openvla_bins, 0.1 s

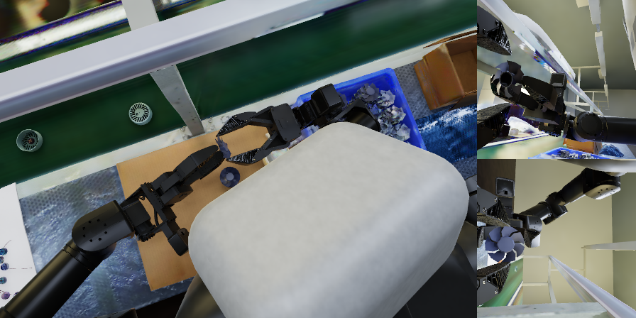R -28 -26 602, -90 35 -27, -39 -92 10, 50. L -36 -21 602, 77 -60 -19, 25 3 97, 67. Camera 847, 0 -15 -99

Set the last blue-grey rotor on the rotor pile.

128 128 128 128 128 128 126 127 128 129 128 128 128 188
